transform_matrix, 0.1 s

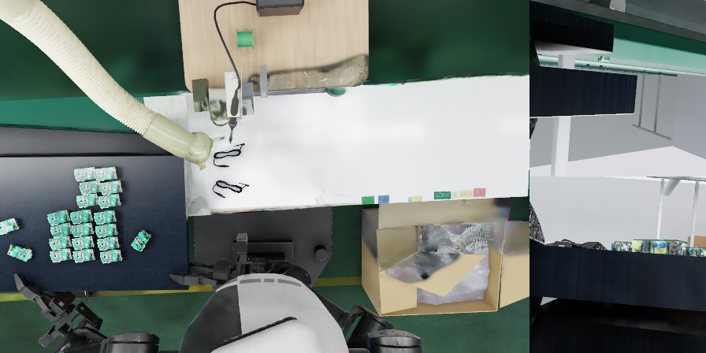R -12 259 71, 6 100 -1, 10 -1 -100, 30. L -10 705 74, 73 68 6, -9 1 100, 30. Camera 453 -4 1176, -16 0 -99, -1 -100 0
right matrix: 0.993 0.099 0.058 -0.012 -0.057 -0.014 0.998 0.259 0.099 -0.995 -0.009 0.071; gripper: 0.030
left matrix: -0.679 -0.090 0.729 -0.010 0.731 0.013 0.682 0.705 -0.070 0.996 0.057 0.074; gripper: 0.030

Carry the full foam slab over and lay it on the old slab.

right matrix: 0.995 0.096 0.039 -0.023 -0.039 -0.004 0.999 0.268 0.096 -0.995 -0.001 0.075; gripper: 0.000
left matrix: -0.697 -0.089 0.712 -0.014 0.715 0.002 0.699 0.718 -0.064 0.996 0.062 0.078; gripper: 0.000
